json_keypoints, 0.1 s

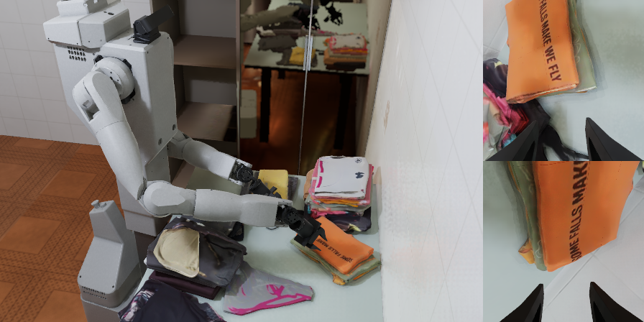R 808 -144 138, 59 29 -76, 41 70 59, 39. L 622 -22 139, 75 -7 -65, -53 -65 -54, 40. Camera 962 -1461 1389, -27 78 -56, 94 33 0
{"right": {"points": [737.7, -178.4, 228.8, 796.2, -164.6, 120.8, 820.4, -123.3, 155.3]}, "left": {"points": [531.9, -13.7, 217.0, 606.4, -41.6, 122.4, 638.2, -2.7, 154.8]}}

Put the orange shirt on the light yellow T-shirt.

{"right": {"points": [738.6, -179.4, 230.3, 797.3, -165.3, 122.5, 821.5, -124.4, 157.1]}, "left": {"points": [537.2, -20.6, 217.9, 612.3, -48.4, 123.6, 643.3, -8.7, 155.6]}}
